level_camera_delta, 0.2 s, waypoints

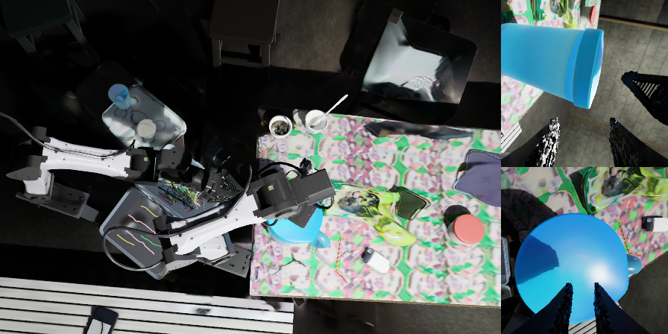R 112 962 200, 26 96 10, 80 -16 -57, 21. L -33 1002 242, 91 30 -29, 33 -94 7, 43. Camera 1782, 0 95 30, 100 0 0

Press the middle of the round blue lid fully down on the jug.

R502504498498499501499 L500499502500501496501
